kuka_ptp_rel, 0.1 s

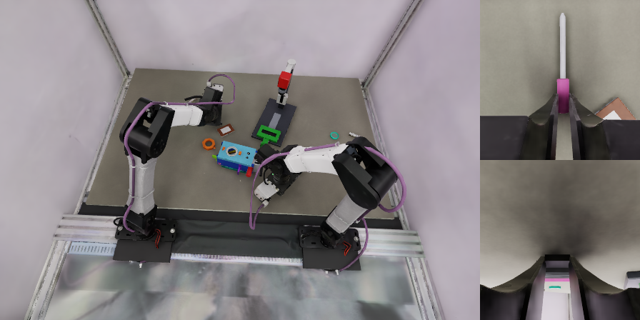R joints 47 93 44 -39 17 -90, 226 -183 11, 20 -18 -96, 69 72 1, 26. L joints -25 121 75 -2 -14 -14, 474 119 18, 69 -7 -72, -10 -100 1, 12. Camera -192 -1 869, 49 1 -87, 4 -100 2

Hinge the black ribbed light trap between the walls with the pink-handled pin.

R: PTP_REL {A1 0.02, A2 -0.04, A3 0.15, A4 -0.31, A5 -0.03, A6 0.09}
R: GRIP(12.4)
L: PTP_REL {A1 0.12, A2 -0.36, A3 -0.20, A4 -0.30, A5 0.30, A6 0.01}
L: GRIP(0.0)
